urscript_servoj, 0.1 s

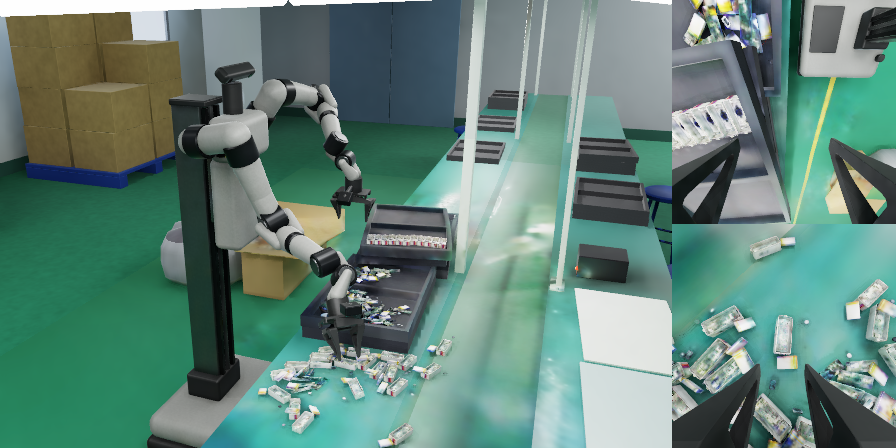R joints -8 -18 42 -93 -8 51 16, 500 -424 71, 40 -51 -76, -77 -64 2, 44. L joints -54 73 -74 -141 -6 59 -58, 301 186 192, -2 1 -100, -100 -3 2, 89. Camera 920 -1652 875, -32 88 -34, 94 35 0
servoj([-0.1421, -0.3167, 0.7320, -1.6189, -0.1394, 0.8931, 0.2869]) # right
rq_move(129) # right
servoj([-0.9346, 1.2785, -1.2939, -2.4587, -0.1033, 1.0224, -1.0056]) # left
rq_move(2) # left

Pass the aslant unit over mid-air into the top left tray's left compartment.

servoj([-0.1251, -0.2891, 0.7234, -1.5756, -0.1353, 0.8523, 0.2442]) # right
rq_move(130) # right
